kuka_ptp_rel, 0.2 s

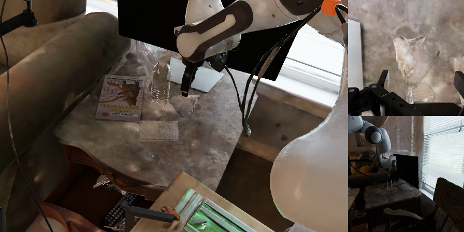R joints 23 65 26 -85 -41 141 -39, 495 -466 102, 0 0 -100, -32 95 0, 85. Camera 118 309 875, 32 -60 -73, -82 -56 10

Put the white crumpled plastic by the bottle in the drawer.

PTP_REL {A1 0.72, A2 3.33, A3 -0.68, A4 2.91, A5 -0.68, A6 0.63, A7 -0.60}
